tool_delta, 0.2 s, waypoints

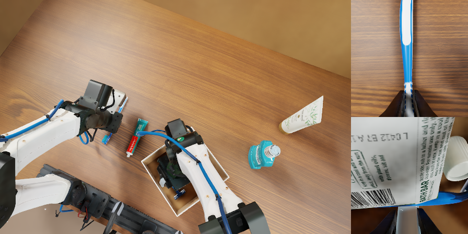R -31 746 17, -35 88 -33, 53 -10 -84, 20. L -211 763 220, 11 96 25, 93 -1 -37, 10. Camera 778, 0 96 29, 100 0 0

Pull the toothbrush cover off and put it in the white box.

R499502502499499501495 L499498500501500500494
